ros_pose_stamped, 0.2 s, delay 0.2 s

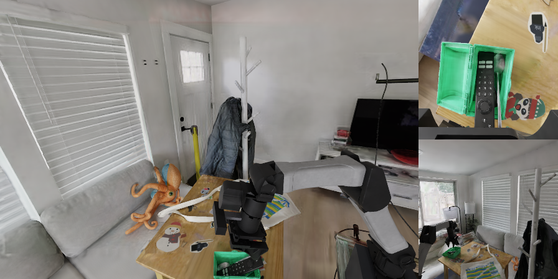R 372 221 126, 20 13 -97, 56 -83 1, 50. Camera 282 579 621, 49 -79 -36, -86 -51 -6
pose: {position: {x: 0.3723, y: 0.2209, z: 0.1264}, orientation: {x: -0.949, y: -0.292, z: -0.115, w: 0.032}}
gripper: {position: 0.0501}

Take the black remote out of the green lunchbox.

pose: {position: {x: 0.3665, y: 0.2217, z: 0.0856}, orientation: {x: -0.948, y: -0.296, z: -0.114, w: 0.033}}
gripper: {position: 0.0504}
